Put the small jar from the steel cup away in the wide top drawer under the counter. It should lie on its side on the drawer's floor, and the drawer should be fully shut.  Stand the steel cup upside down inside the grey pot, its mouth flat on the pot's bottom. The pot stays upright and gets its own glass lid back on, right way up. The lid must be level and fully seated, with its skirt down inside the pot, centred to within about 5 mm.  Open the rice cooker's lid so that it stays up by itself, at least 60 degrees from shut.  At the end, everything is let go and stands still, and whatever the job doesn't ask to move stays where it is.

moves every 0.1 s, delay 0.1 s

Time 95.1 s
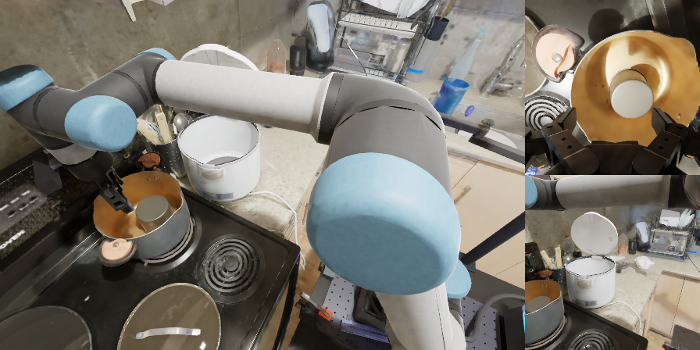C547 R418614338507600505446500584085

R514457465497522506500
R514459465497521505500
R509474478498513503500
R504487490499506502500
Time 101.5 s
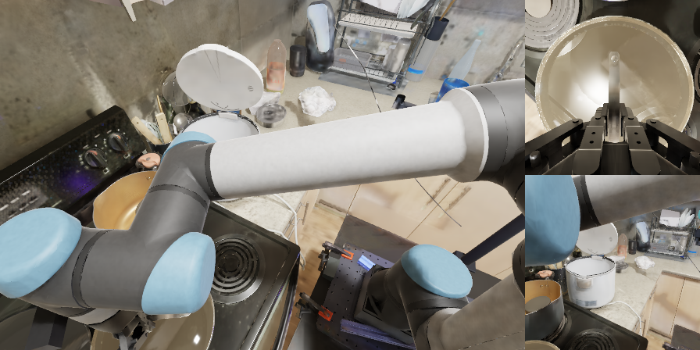C547 R446625278501600499474501597012

R490443520500486501490
R487443525500485501490
R491463519501491501490
R495483509501496501490
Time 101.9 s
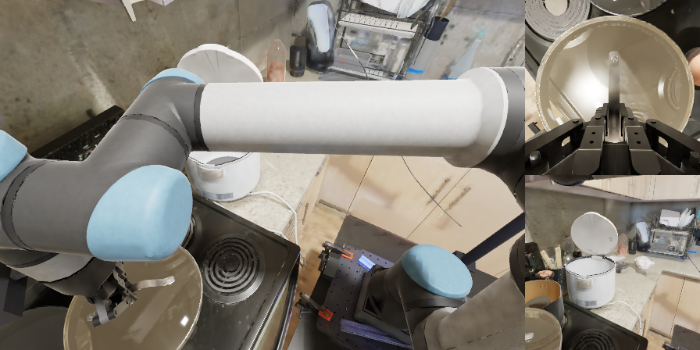C547 R443603285501600499455501589012

R499497501
R499497501
R499497501
R499497501
R500497501
R500498501
hold
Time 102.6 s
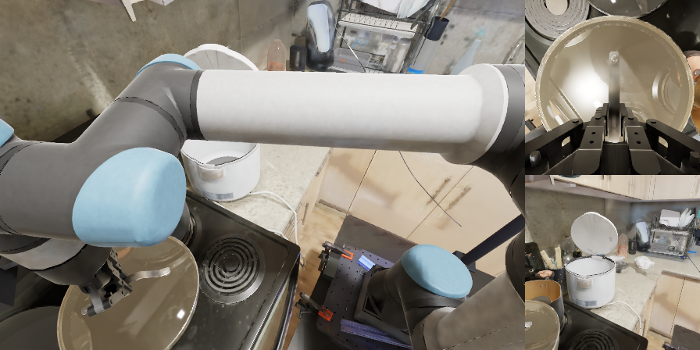C547 R442601286501600500453500588012

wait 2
R489499516
R465501558
R443506613
R458507591
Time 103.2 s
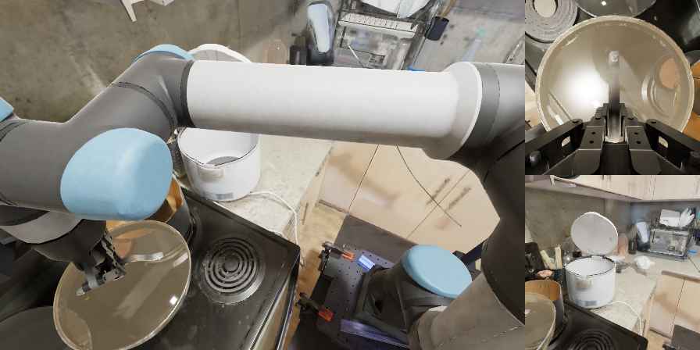C547 R434601298500600500453500588012

R463511606
R471514612
R474515617
R492510555
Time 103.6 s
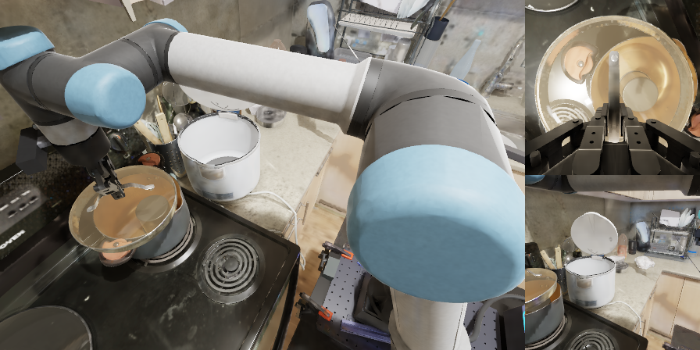C547 R420604340500600501454499589012

R499505513
R500503499
R500502499
R500502499
R500503499
R500502499
R500502499
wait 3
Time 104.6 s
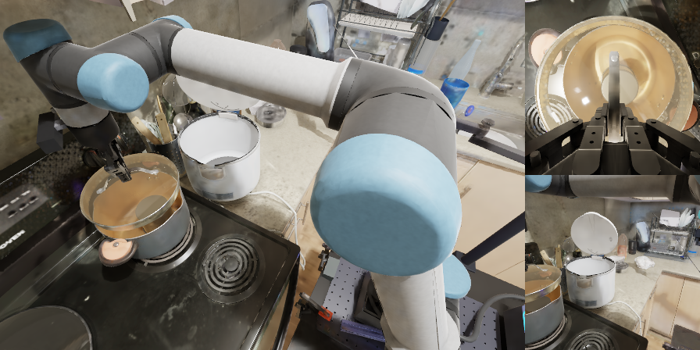C547 R419606349500600500454500589012

hold
R497506501
R495511502
R493514503
R493513503
R493512503
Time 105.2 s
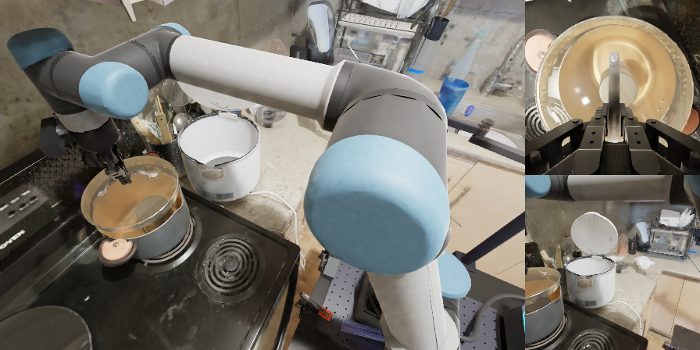C547 R417609349500600500453500589012

R496511502
R498510501
R499510500
R499509500
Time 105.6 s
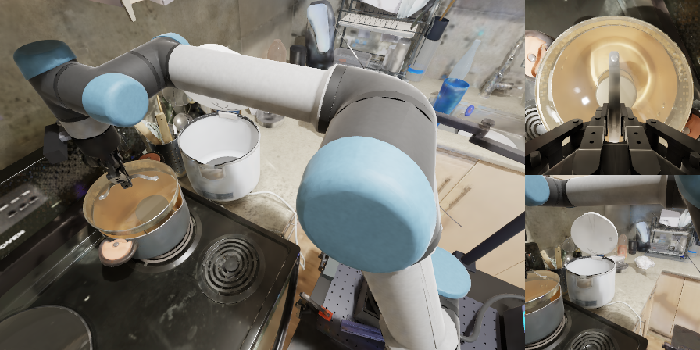C547 R416614350501600500453500588012

R499508500
R500507500
R500506500
R500506500
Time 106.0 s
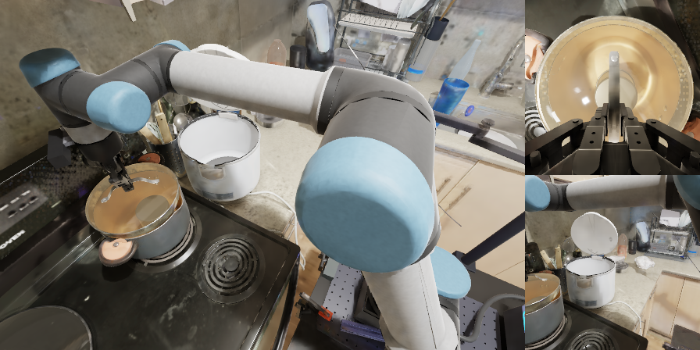C547 R416617350501600500453500588012

R499505501
R499504501
R499504501
R500504500
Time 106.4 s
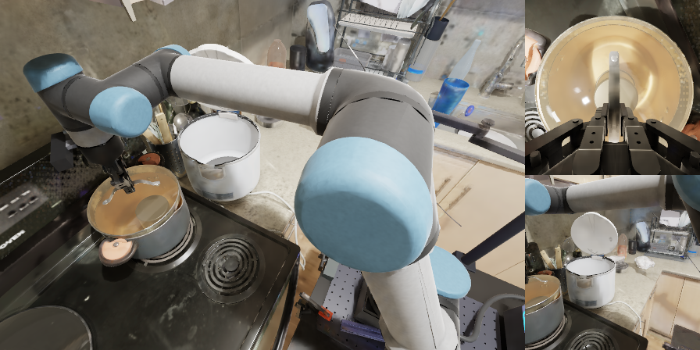C547 R416618350501600500453500588012

R500504500
R500503500
R500502501
R500502501
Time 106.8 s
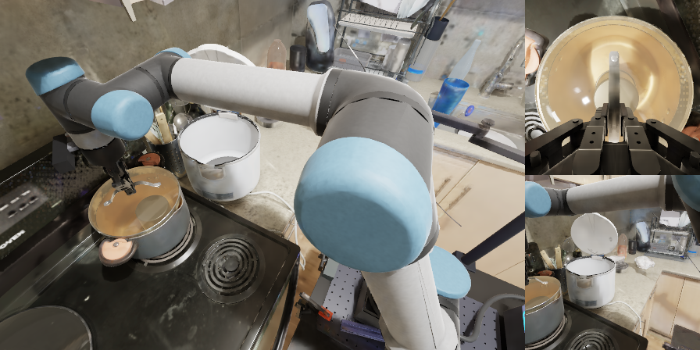C547 R416620350501600500453500588012

R500503501
R499503501
R500503501
R500502501
